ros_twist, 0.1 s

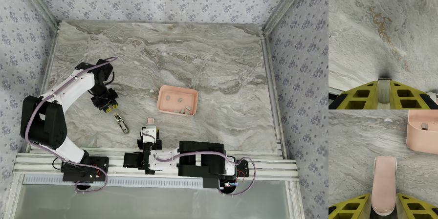R 157 28 17, 86 5 -50, 6 -100 1, 26. L 243 202 59, -24 -15 -96, 58 -82 -1, 9. Camera -31 -37 909, 31 0 -95, 3 -100 0

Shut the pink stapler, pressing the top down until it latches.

right_twist: {linear: {x: 0.000, y: 0.000, z: 0.000}, angular: {x: 0.00, y: 0.00, z: 0.00}}
right_gripper: {position: 0.052}
left_twist: {linear: {x: 0.004, y: 0.003, z: -0.003}, angular: {x: 0.00, y: 0.00, z: 0.00}}
left_gripper: {position: 0.009}
